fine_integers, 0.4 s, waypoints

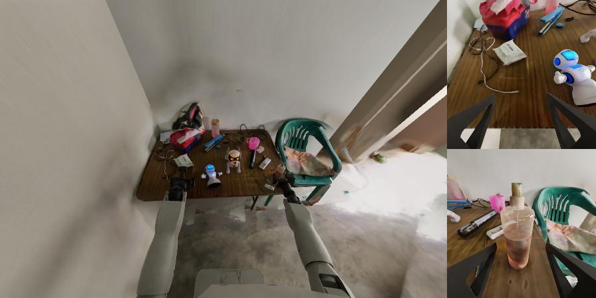R 668 -354 66, 99 -2 -13, -2 -100 0, 89. L 593 294 128, 77 9 -63, 1 -99 -13, 89. Base. Camera 158 58 865, 69 -1 -73, 0 -100 1
66825,-35438,6647,23513,-174,20618,8913,59291,29446,12845,-27302,685,-12949,8925,0,0,0

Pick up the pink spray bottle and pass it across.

68341,-35483,5567,23682,-229,20452,8890,59291,29446,12845,-27302,685,-12949,8925,0,-6,-1
